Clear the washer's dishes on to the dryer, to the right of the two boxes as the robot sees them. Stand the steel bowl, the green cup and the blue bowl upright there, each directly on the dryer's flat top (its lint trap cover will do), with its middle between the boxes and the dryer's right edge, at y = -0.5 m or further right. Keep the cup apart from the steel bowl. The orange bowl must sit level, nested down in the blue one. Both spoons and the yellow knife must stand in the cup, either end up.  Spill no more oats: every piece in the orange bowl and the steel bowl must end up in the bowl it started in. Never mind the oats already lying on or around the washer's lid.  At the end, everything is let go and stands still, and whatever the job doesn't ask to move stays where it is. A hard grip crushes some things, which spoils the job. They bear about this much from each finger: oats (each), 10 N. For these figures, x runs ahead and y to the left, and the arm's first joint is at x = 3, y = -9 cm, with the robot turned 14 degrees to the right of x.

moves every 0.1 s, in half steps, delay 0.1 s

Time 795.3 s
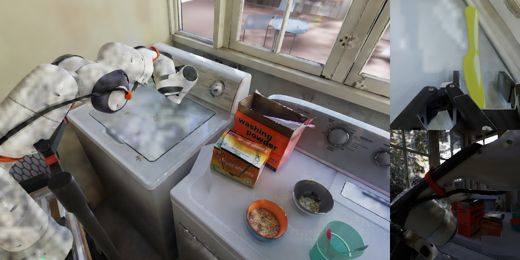C542 R473672508470571563590500543049e433577377

R494520499
R494520497
R494520497
R494520497
R494520497
R494520497
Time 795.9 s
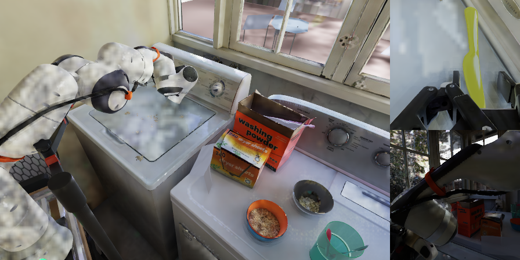C542 R473672508470571564590500543049e433577377

R494520497
R494520497498500504492
R493520495497500508492
R493520495497500506460
R495522494497500506460
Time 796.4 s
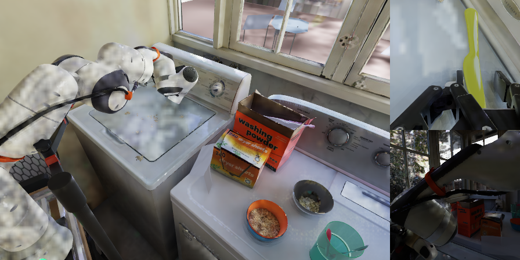C542 R473672508470570564590500543039e433577377

R495522492496500504463
R497522492494500505471
R497518490494500505478
R497518490494500505478
